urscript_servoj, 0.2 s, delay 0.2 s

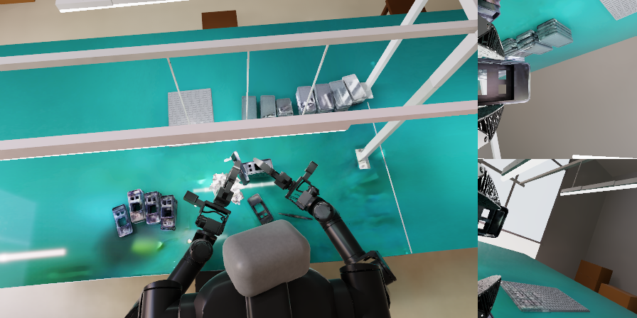R joints -5 -26 22 -88 -90 19 27, 508 -49 167, 68 73 10, 30 -16 -94, 79. L joints 7 24 -34 -112 89 -12 5, 483 24 190, 90 -43 -5, -6 -24 97, 54. Camera 59 43 1290, 38 -2 -93, -9 -100 -1
servoj([-0.0885, -0.4545, 0.3921, -1.5433, -1.5661, 0.3328, 0.4717]) # right
rq_move(37) # right
servoj([0.1156, 0.4126, -0.5862, -1.9573, 1.5564, -0.2116, 0.0835]) # left
rq_move(106) # left

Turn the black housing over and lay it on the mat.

servoj([-0.2634, -0.5004, 0.4840, -1.3963, -1.1494, 0.1930, 0.7093]) # right
rq_move(36) # right
rq_move(136) # left
